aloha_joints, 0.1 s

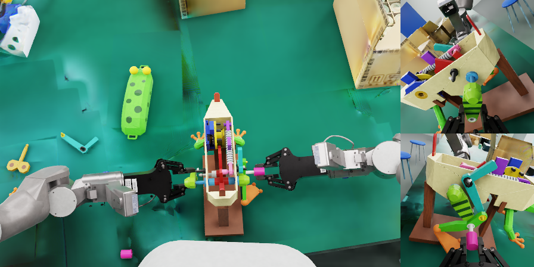R joints 65 50 -110 -69 57 -47 43, 412 -98 82, 6 97 -25, 97 0 23, 17. L joints -70 51 118 -84 -20 -47 -1, 397 55 107, 14 -97 -21, -80 1 -60, 24. Camera 7 -6 1010, 48 3 -88, -4 -100 -6
[-1.228, 0.895, 2.062, -1.465, -0.356, -0.822, -0.025, 0.35, 1.127, 0.867, -1.923, -1.207, 0.995, -0.826, 0.748, 0.24]

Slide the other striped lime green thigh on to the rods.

[-1.224, 0.886, 2.062, -1.463, -0.368, -0.826, -0.025, 0.17, 1.127, 0.867, -1.923, -1.207, 0.995, -0.826, 0.748, 0.00]
